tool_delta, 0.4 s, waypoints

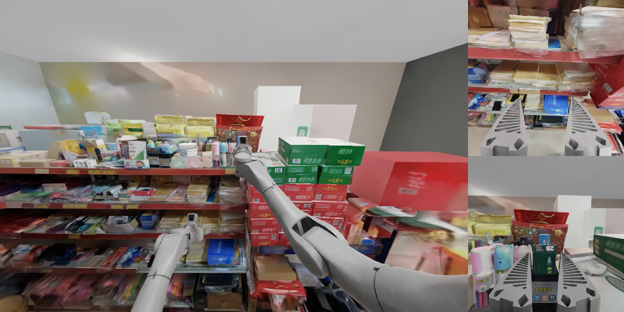R 55 183 846, 6 0 100, 100 0 -6, 73. L -207 658 653, 0 64 77, 100 -3 2, 118. Base. Camera 335, 0 28 96, 100 0 0

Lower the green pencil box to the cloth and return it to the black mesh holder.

R504499497500501500503 L500500500 B500500500
